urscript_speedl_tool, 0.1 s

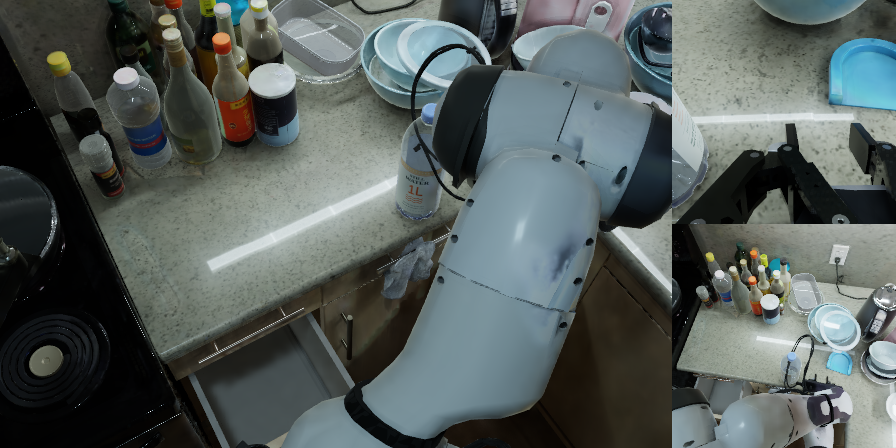R 266 985 790, -37 59 72, 89 -1 46, 45. Camera 1030, 0 83 55, 100 0 0

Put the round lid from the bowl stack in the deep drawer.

speedl(in_tool([0.016, 0.017, 0.018, -0.05, 0.01, 0.07]), a=5)
rq_move(128)
